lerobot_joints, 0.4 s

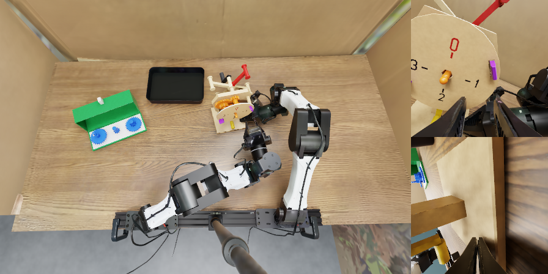R joints -2 138 97 -61 -55 -10, 413 -126 24, -8 82 -57, 1 -57 -82, 0. L joints -68 128 72 55 -78 -21, 334 -131 170, 98 17 -1, 17 -93 34, 29. Camera 33 34 893, 33 1 -94, -1 -100 -1
{"right_j1.pos": -2.2, "right_j2.pos": 137.5, "right_j3.pos": 96.6, "right_j4.pos": -60.7, "right_j5.pos": -55.2, "right_j6.pos": -10.5, "right_grip.pos": 0, "left_j1.pos": -67.9, "left_j2.pos": 127.5, "left_j3.pos": 71.9, "left_j4.pos": 55.4, "left_j5.pos": -78.0, "left_j6.pos": -20.6, "left_grip.pos": 32}

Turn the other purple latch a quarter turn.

{"right_j1.pos": -2.4, "right_j2.pos": 139.4, "right_j3.pos": 96.1, "right_j4.pos": -60.1, "right_j5.pos": -49.5, "right_j6.pos": -10.9, "right_grip.pos": 0, "left_j1.pos": -68.8, "left_j2.pos": 124.8, "left_j3.pos": 63.8, "left_j4.pos": 63.2, "left_j5.pos": -79.7, "left_j6.pos": 5.7, "left_grip.pos": 33}
